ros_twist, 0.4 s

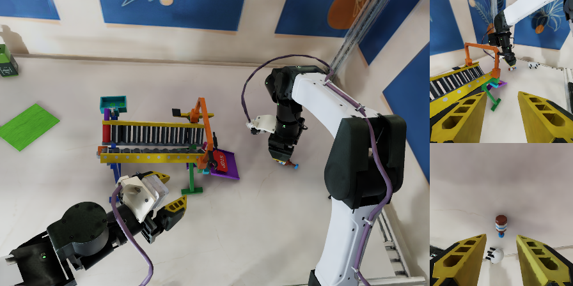R 378 -307 54, -14 -23 -96, 86 -52 -1, 45. L 214 -2 187, 61 -77 -17, -79 -62 0, 46. Camera -1 -2 699, 53 -14 -84, -8 -99 12

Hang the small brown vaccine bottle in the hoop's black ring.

right_twist: {linear: {x: 0.003, y: -0.007, z: -0.035}, angular: {x: 0.01, y: -0.04, z: 0.03}}
right_gripper: {position: 0.046}
left_twist: {linear: {x: 0.000, y: 0.000, z: 0.000}, angular: {x: 0.00, y: 0.00, z: 0.00}}
left_gripper: {position: 0.046}
